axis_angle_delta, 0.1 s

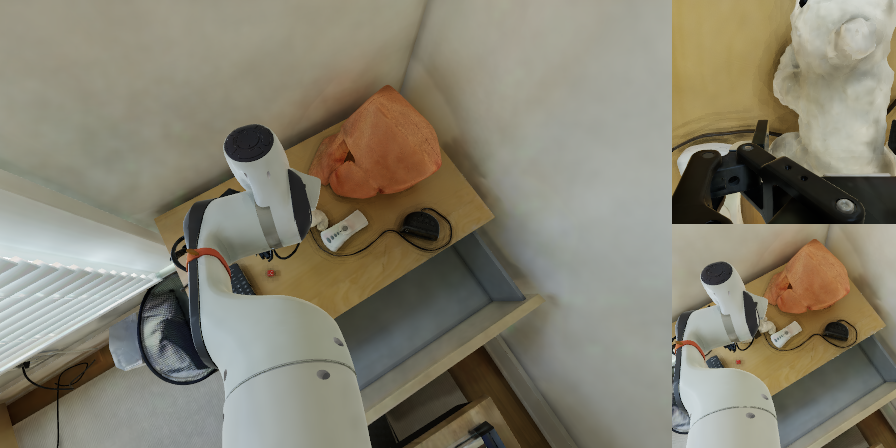R 732 -64 59, -1 0 -100, 99 15 -1, 88. Camera 490 -70 750, 24 -13 -96, -47 -88 0

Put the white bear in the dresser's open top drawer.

position: 0.9 -0.2 -1.6; rotation: 0.13 -0.98 0.16 1.1
